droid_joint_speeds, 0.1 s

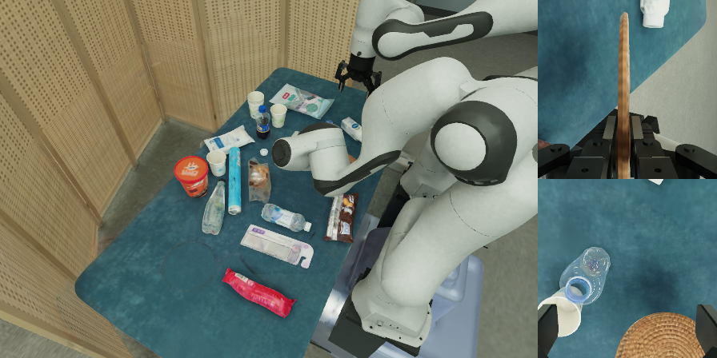R joints 0 -41 0 -154 0 113 46, 326 -254 312, -1 0 -100, -100 2 1, 85. L joints 3 -13 -28 -156 -74 119 4, 286 -50 202, -24 -75 -62, -21 -58 79, 7. Camera 106 699 997, 32 -55 -78, -86 -50 0

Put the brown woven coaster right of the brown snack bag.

[0.00, 0.00, 0.00, 0.00, 0.00, 0.00, 0.00, 0.00, -0.13, 0.45, -0.17, 0.16, -0.09, 0.30, 0.21, 1.00]
